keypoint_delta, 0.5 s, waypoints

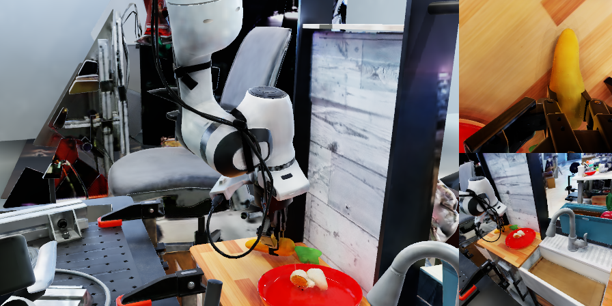R 96 444 959, 10 96 27, 36 -29 89, 26. Camera 470, 0 25 97, 100 0 0

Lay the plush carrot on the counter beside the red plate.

R501503503512493525494507478
